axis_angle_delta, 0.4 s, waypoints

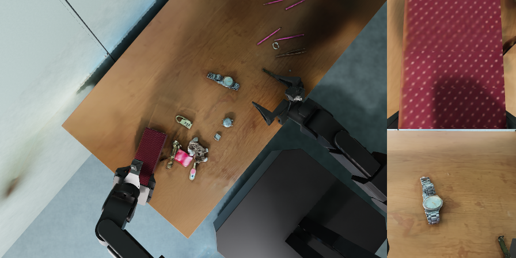R 446 -225 85, 93 1 -38, 1 -100 1, 99. L 572 194 24, 19 -50 -84, -93 -36 0, 69. Camera 482 59 981, 6 -7 -100, -76 -65 0

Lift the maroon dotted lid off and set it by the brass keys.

right gripper: 9.9
left position: 0.0 -0.2 0.1; rotation: -0.74 -0.45 -0.49 0.5; gripper: 6.3
